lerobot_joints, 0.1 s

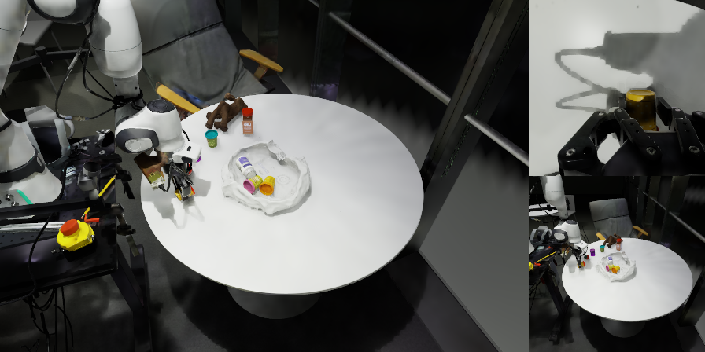R joints 4 37 -1 -148 2 186 -20, 391 19 25, 0 0 -100, -36 93 0, 42. Camera 452 -835 901, 18 69 -70, 97 -26 0
{"j1.pos": 3.6, "j2.pos": 37.0, "j3.pos": -0.7, "j4.pos": -147.6, "j5.pos": 1.8, "j6.pos": 185.6, "j7.pos": -19.9, "grip.pos": 51}

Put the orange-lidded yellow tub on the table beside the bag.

{"j1.pos": 3.6, "j2.pos": 37.0, "j3.pos": -0.6, "j4.pos": -147.6, "j5.pos": 2.1, "j6.pos": 185.6, "j7.pos": -20.0, "grip.pos": 10}
